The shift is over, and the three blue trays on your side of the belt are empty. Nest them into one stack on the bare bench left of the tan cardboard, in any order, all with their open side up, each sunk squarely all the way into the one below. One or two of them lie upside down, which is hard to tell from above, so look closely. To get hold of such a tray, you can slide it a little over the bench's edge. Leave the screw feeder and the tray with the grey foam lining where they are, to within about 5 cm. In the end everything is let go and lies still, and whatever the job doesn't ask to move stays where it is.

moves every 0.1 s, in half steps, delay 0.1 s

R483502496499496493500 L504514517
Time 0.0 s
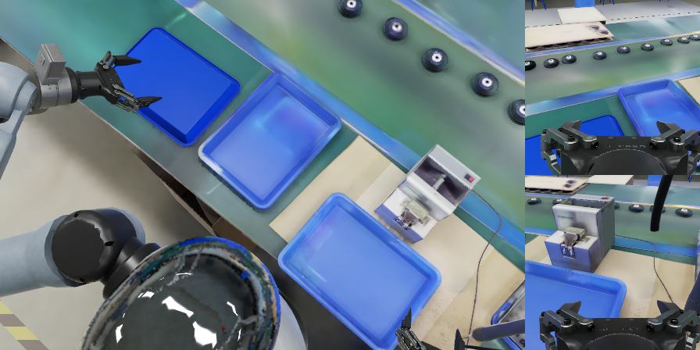C572 R592746249533557575592500460103e497698134 L440711373571558540549500413104e356680259

R468502493497490484500 L507526533
R448506489497486479500 L508538549e486468551
R441506487496484474500e455420481 L508544556e483458560
R454508489496490483500e477432480 L503540537
R455508491494488484500 L501536538
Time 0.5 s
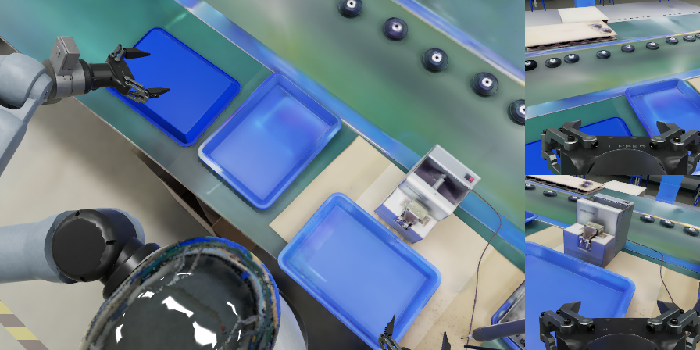C572 R584747246536553577593482469103e489687132 L443718382571558540549500413104e354676269

R450504490496486477500 L507540552500500503500
R456506488497490481500 L506536547e497476558
R457508490496488483500e500436484 L505536549500498503500e497474555
R454506489495486478500e511428480 L502548551497496503500
R454510489494486484500 L505540546
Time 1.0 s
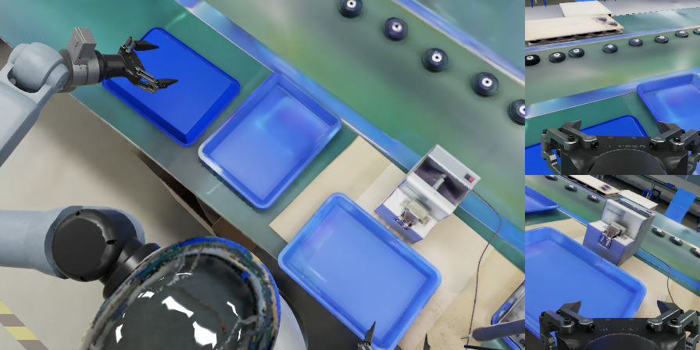C572 R573747244537548579591462480103e484674130 L446728394570559540549500413104e353673282

R458508488493488482500 L500538550498496504500
R458506488492486478500e500450494 L503540556497496505500
R462506490494488484500e518450487 L503534550498496504500
R460510490493486485500 L499536551498494507500
R458510488492484481500 L499542557497492508500
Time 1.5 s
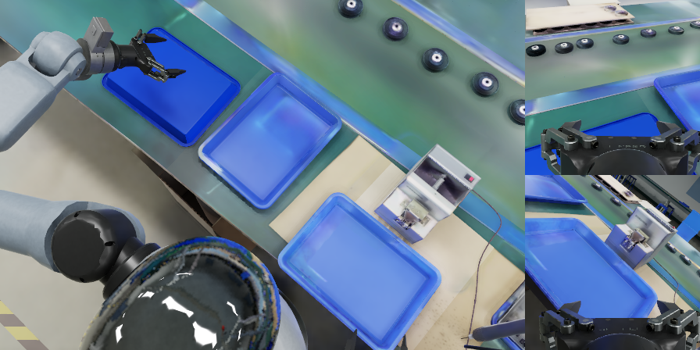C572 R564748242536547581585448493103e484662128 L447736405568562540551500414104e355671295

R467508489493486482500e512468495 L500536550495492507500
R468510493493486482500e522472489 L493538551492488509485
R459514498490482479500 L493542556490486513485
R467512499494486484500 L496530548493490511489e524472559
R467514502494486481482e512494495 L491530548492486512484
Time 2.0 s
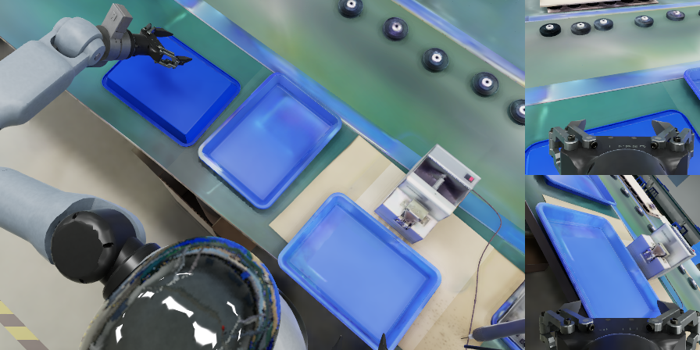C572 R554751240532546583572431510103e484656128 L448747419558570542559500419091e361667312

R461522507491482474482e518498493 L483540554487482516486
R456528514489480472463 L485536550484480519479
R463528518491480474472 L480528544486480517486
R479518513495488485483e519514492 L487514527491488511491
R486516512497492487472e528512489 L486510520494490508488
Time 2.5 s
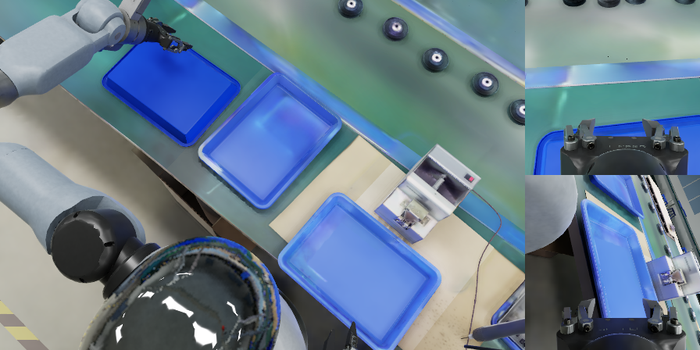C572 R545756243529546584552419526065e485658127 L446755430542581541570500429067e369660327

R482518513495488485476 L486510517494490508490
R482516513497490487483 L492510515494492508493
R486512512495492488495 L490508513494492508500
R491508508496496493500 L489508509495494504500
R495506507500496494486e516508494 L492504507497496503493
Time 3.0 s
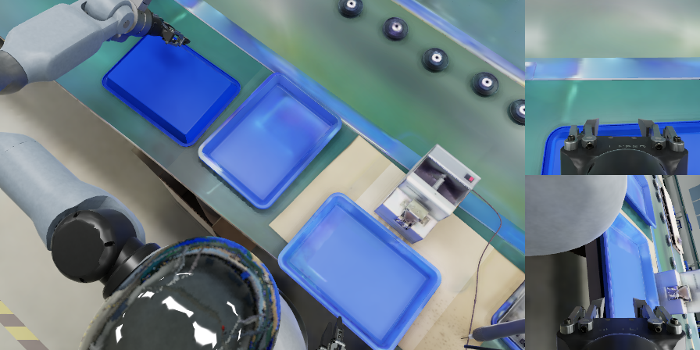C572 R541760246527546584541415533040e489661126 L444756433534585539575500434056e374658332

R495506507500496494486e520508493 L491506505495496504493
R491510505498496494490 L495504507495496504495
R492506507498496494500 L494506508497496503500
R494506505498496494500 L491506505498496504500
R494506505498496494500 L491506505497496505500
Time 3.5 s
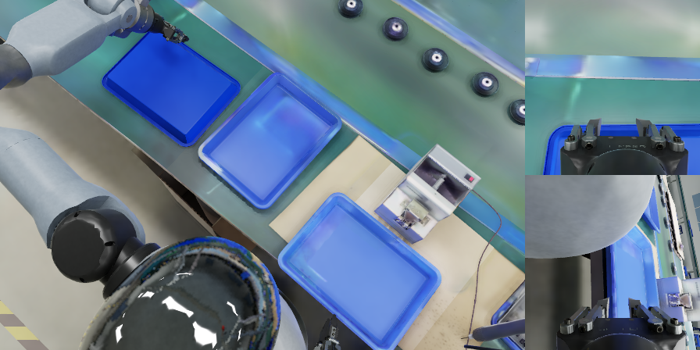C572 R539761247527546585534413536027e491663125 L443757435531587538577500437050e376657335

R495504504 L495504504
L497502503
L494502500
L497502500
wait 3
R505512515 L499522508
R508524530 L504544517500498500500
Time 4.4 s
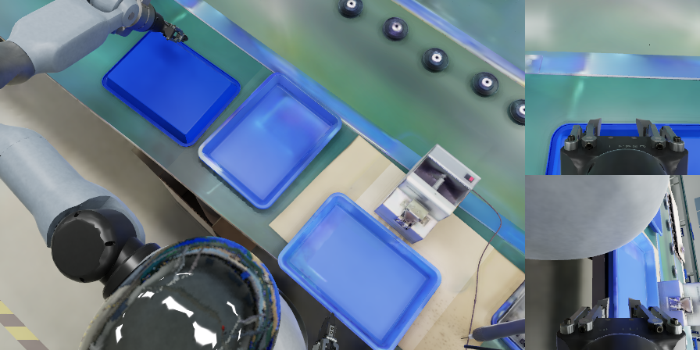C572 R538762248526546585532413537027e491665125 L443758436529588537578500438050e378656336

R509520535 L502556511
R510516531 L498556507
R506508516502500499474e513524500 L485534492
R502502506502500499474e513508497 L480510480
R497500500501498502483 L478500474500498500500
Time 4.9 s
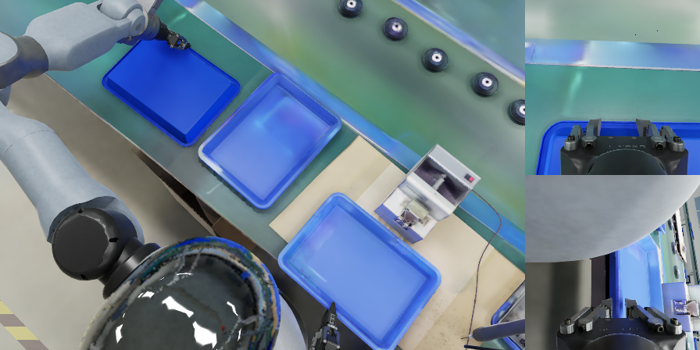C572 R540766255527546585532413537013e492674126 L442769437528588537579501439050e382656340

R499500498501498502491 L481498472499496498500
R509488489500494500491 L478502469499494498500
R519474479500488500491 L474504470498494501500
R537478463500480500491 L473506468498494501500
R549488455500476500491 L473508468497494500500
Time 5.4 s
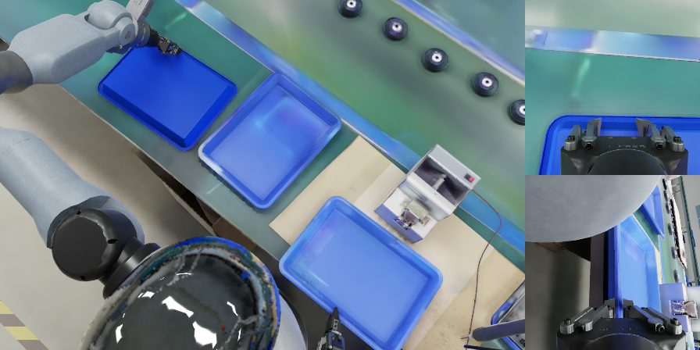C572 R543764251521546587530413539010e498671124 L436768432527588539582501442050e375658333

R541498462499482498491 L478508474
R540498463500480497491 L477510473497496503500
R543498455502476499491 L471510469497492503500
R542500464499482498491 L474512472497494503500
R526516475499490498491e554492498 L472512471496494501500
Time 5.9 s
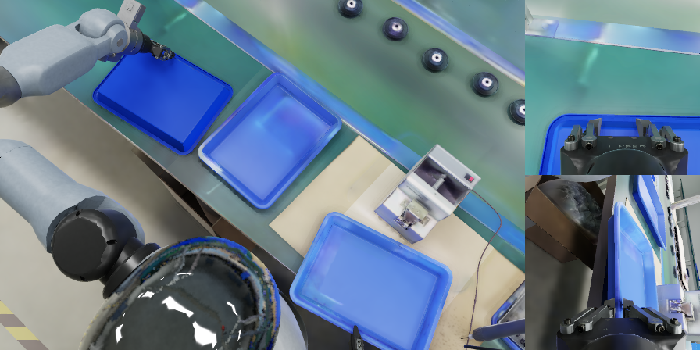C572 R553763241504545589522413544010e515665121 L432767428526587541585501447050e370660327

R517526483500492500491e555504500 L466512466496494501500
R511522488498494501515 L462514462497492503500
R505510493498498501515 L462514462495492504500
R502502499500506497513 L462516459494492502500
R500498500501514492505 L460516460497492503500
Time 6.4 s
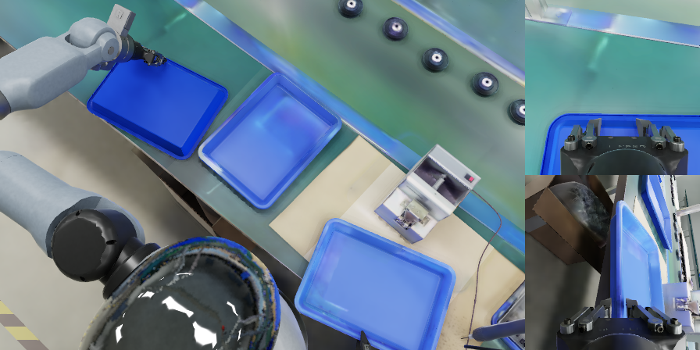C572 R556766238500546589519413545019e523665121 L426767423524587543587500451049e365662321

R497496503501522489500 L460516460495490504500
R495494504500526487500e434496504 L459516459494490502500
R495494504497530487500e429496506 L459518459494492502500
R494494505497530487500 L459518459494492502500e487484472
R494492505497530487500 L456518458495492504500e488476476
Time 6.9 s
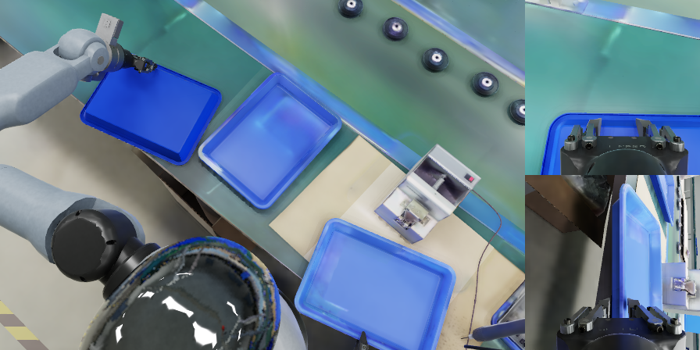C572 R557767238526547585518412543024e507665122 L419766417521587545591499458049e360665311

R497494505494530487500 L454520455495492504500
R498494507494530487500 L455520454494490502500
R498492507495528488500 L457520456493490504500
R500494506495524491500 L479502479494494505500e499480498
R500494506495518494500e485510507 L501484502494498505500e507474520
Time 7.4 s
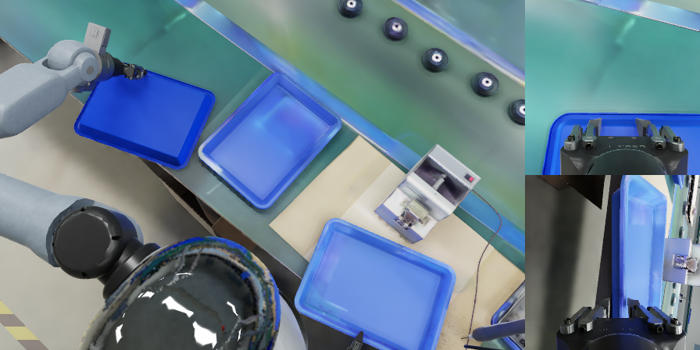C572 R556767238552547571519412545024e488668127 L412766412518587546594499465049e358662305

R500496506497510497476e518504493 L507460505
R497496505502500499476 L503436503
R500498503501498502485 L499458498
R500500500501500502491 L505484503e500488500
R500486500500500500491 L506498500e502482506
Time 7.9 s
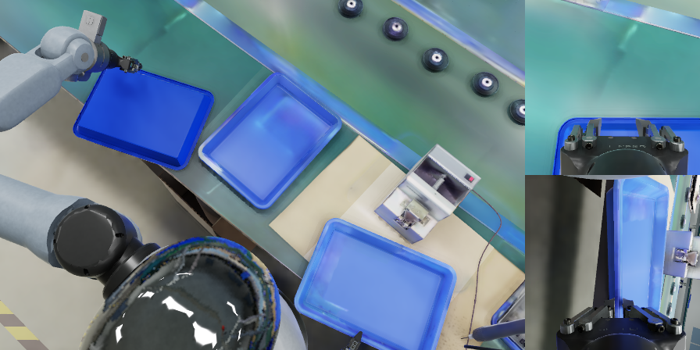C572 R557766238557547567519413545010e488668127 L411758412515588544594501466049e357660304

R499472498500500500491 L506498500
R500456500e521460487 L506498500
R503454503e526460488 L506498500
R501458504
R501464504 Le502486506
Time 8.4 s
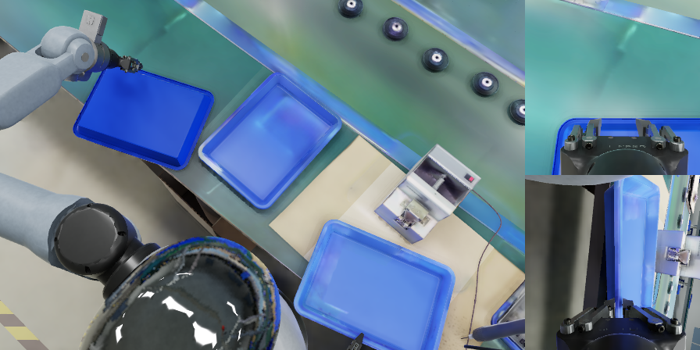C572 R556760238557548567520413545009e490662125 L412757412515588544594501466049e357658305

R504476505 Le502486506
R504480505
R503480503
R503480503
R504480505
